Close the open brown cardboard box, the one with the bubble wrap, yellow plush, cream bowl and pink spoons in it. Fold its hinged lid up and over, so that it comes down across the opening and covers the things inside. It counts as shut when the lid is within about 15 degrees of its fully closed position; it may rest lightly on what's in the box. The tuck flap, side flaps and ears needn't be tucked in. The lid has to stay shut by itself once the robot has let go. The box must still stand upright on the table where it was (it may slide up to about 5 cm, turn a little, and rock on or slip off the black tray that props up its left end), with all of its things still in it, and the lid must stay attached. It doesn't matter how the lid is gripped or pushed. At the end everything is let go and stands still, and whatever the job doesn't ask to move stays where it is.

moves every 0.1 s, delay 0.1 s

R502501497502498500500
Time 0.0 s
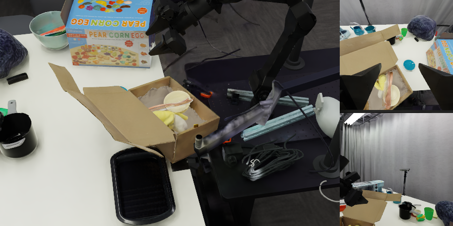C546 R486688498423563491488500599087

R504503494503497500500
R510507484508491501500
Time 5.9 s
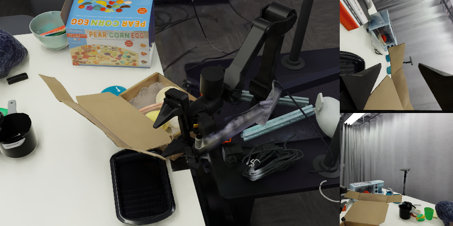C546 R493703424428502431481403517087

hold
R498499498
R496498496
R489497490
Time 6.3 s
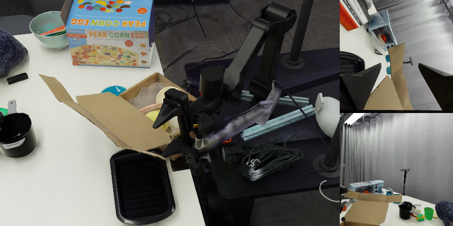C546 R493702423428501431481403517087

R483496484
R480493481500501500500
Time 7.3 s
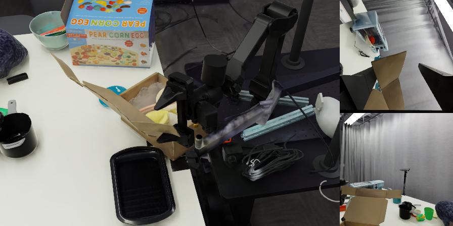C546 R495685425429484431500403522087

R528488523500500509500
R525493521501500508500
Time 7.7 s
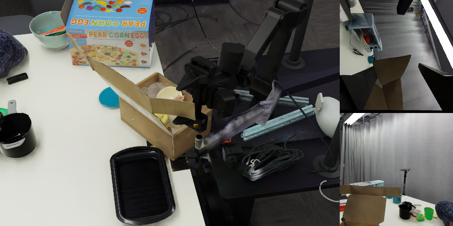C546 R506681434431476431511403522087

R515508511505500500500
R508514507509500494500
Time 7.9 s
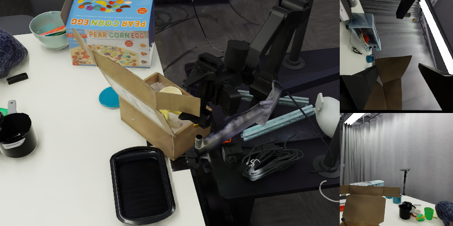C546 R509682436432478431512403519087

R503518505513500490500
R500512507519500487500
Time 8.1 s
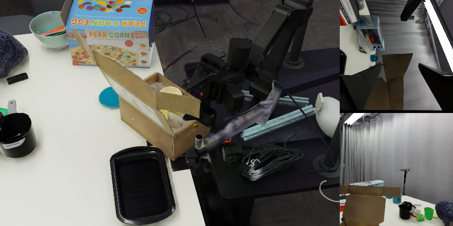C546 R510685437431485429508401513087

R499505510522499486500
R493499514524500485500
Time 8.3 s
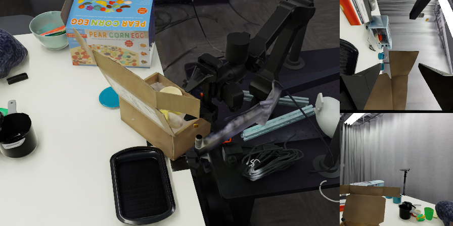C546 R509687439430502428498400499087

R487497516524501484500
R477493518522502481500
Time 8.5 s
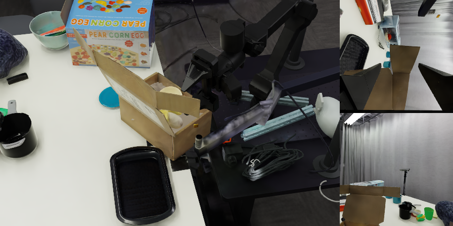C546 R507686442432526432485403479087

R471491518521503480500
R466489518517503480500
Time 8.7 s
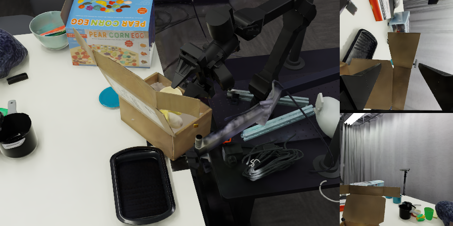C546 R502685445435540436474409469087

R464488518514503481500
R474493512508502486500
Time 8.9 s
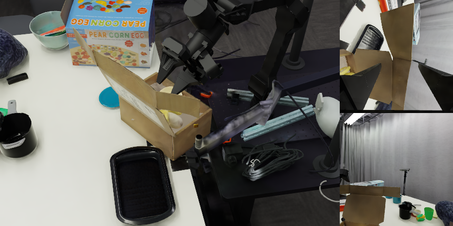C546 R493682450441559445458419458087

R485495506504501492500
R493498502502500497500
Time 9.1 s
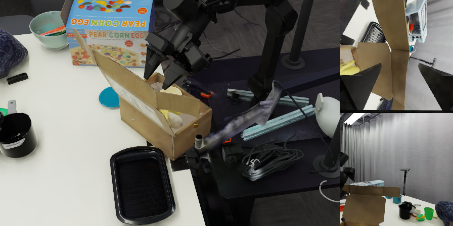C546 R490681451445565447453424455087

R498499500
hold
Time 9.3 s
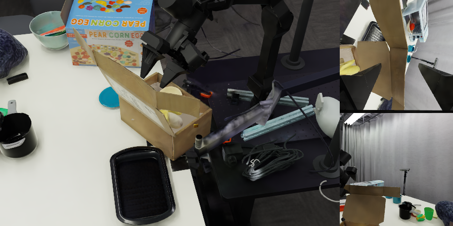C546 R489681452445565448453424455087

hold
hold
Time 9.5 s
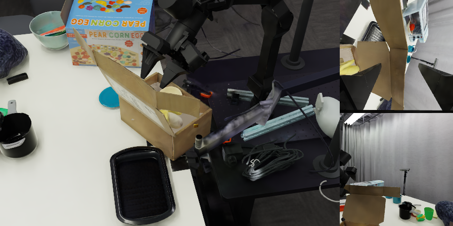C546 R489681451445565448453424455087

hold
R498502499500500500467
R497503499500500500467
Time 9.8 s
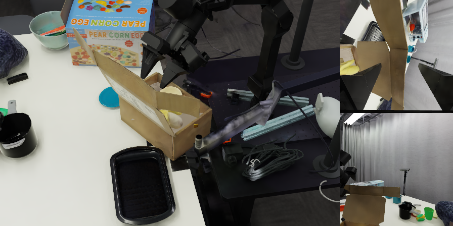C546 R489681451445565448453424455072

R492510494500500499481
R488515490
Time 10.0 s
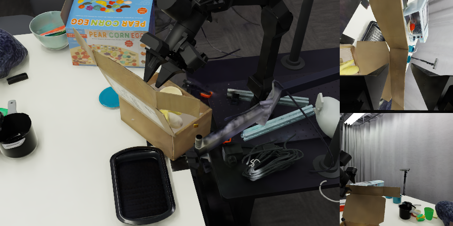C546 R488683451445565448453424455051

R488517490
R491516492
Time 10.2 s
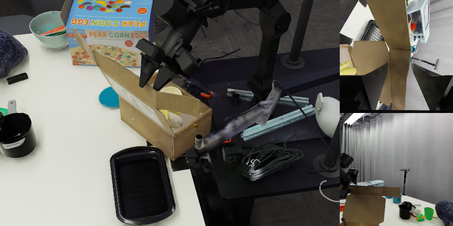C546 R485687448446566448452425454054

R500510500
R508505508
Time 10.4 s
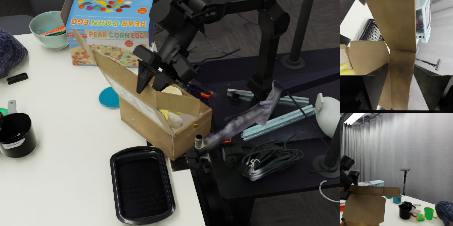C546 R485689448446566448452425454054

R517501517
R521499521500501501500
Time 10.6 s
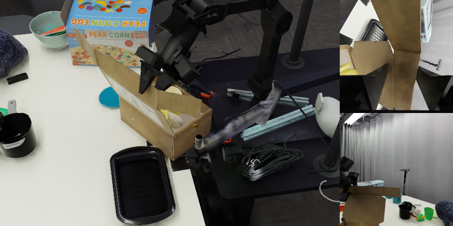C546 R487689450446566448452425455054

R525498526
R528499528
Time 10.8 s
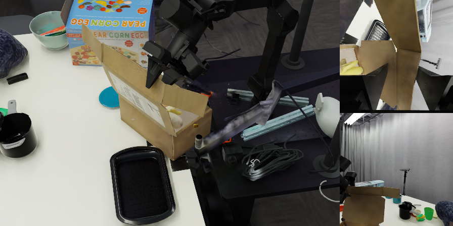C546 R491689454445565448452424455054

R532502531500501501500
R534504533500502502500
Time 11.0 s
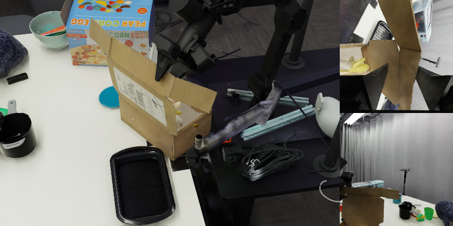C546 R497689460444565448452424456054

R535508535501502502500
R536510536501502502500
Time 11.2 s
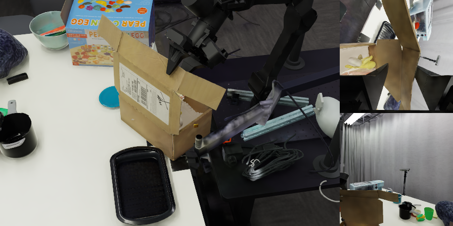C546 R506690469442564450453423456054

R535515534502502501500
R533521532503503500500
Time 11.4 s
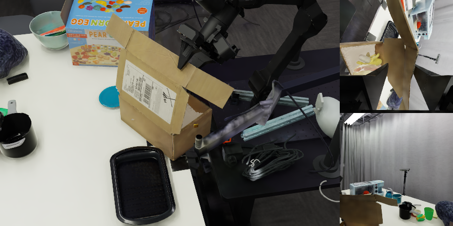C546 R513692476441564451453423456054

R529530528504502499500
R526537525504502498500
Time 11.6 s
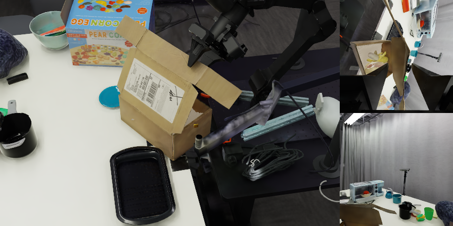C546 R519698482440566454452425455054

R521543521504502498500
R518546518504503499500
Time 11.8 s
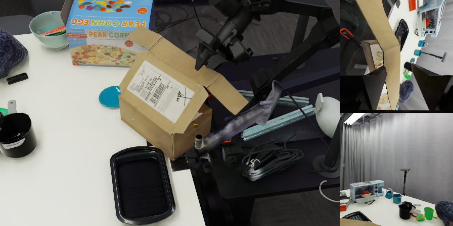C546 R524706487441568457450427454054

R514545513503502499500
R510543511503502499500
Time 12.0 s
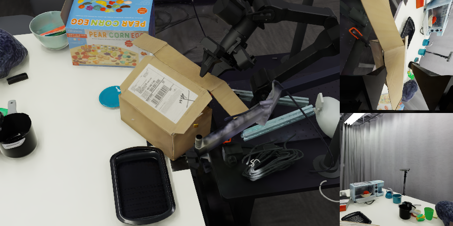C546 R527715490440569459449428453054

R507538507
R505534504502500499500
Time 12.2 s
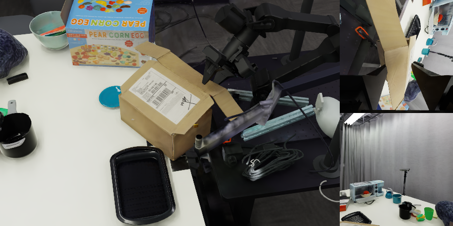C546 R528721491440570461448429453054

R503527502
R502522502
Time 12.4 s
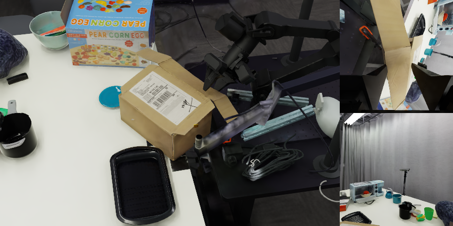C546 R529728492441571461447430452054

R501513501
R500507500501500500500
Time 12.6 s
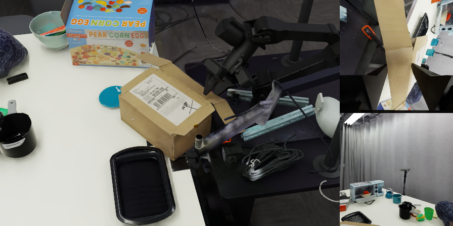C546 R529732492441571461447430452054

R500502500
hold
